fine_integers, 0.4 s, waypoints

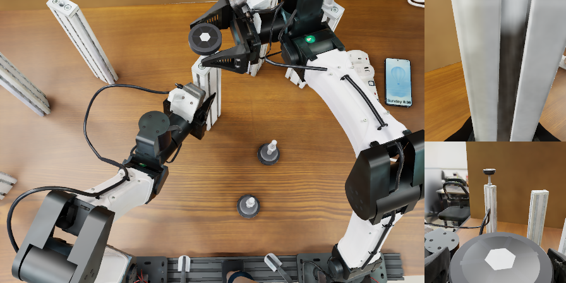R 385 52 370, -25 97 0, 97 25 -2, 73. L 381 50 177, 80 -57 -19, -58 -81 0, 30. Camera 28 32 911, 31 1 -95, -2 -100 -2
38536,5190,37003,-10290,-13094,-10060,7265,38127,5010,17717,20621,-6574,16972,3019

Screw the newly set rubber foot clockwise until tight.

38569,5188,36987,-10283,-13100,-10066,4390,38128,5013,17717,20622,-6573,16972,1417
